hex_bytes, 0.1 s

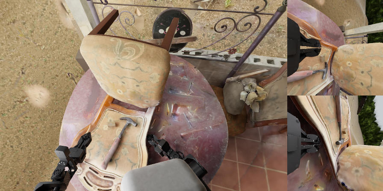R -27 920 180, -63 49 60, 68 -2 73, 0. L -376 790 172, 13 47 87, 99 -2 -14, 0. Camera 960, -6 88 47, 100 6 0

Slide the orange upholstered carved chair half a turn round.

81A7D282F81D80B7FBFFF7F07D87EB8157F97FCFFF
